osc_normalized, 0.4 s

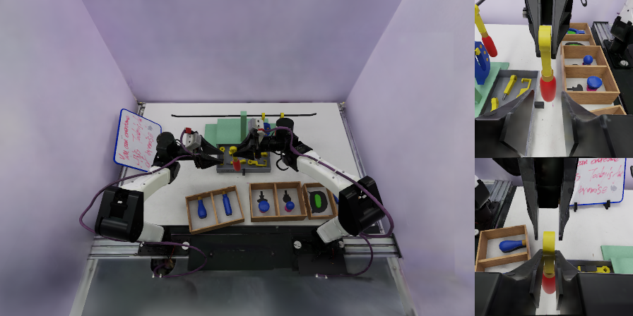R 282 17 255, -1 99 -11, 100 1 0, 12. L 278 77 228, 2 -100 0, -100 -2 0, 34. Camera -165 7 950, 52 1 -86, 0 -100 -1

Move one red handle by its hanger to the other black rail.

[0.001, -0.003, 0.003, -0.005, 0.007, -0.005, 1.00, 0.000, 0.000, 0.000, 0.000, 0.000, 0.000, 0.22]
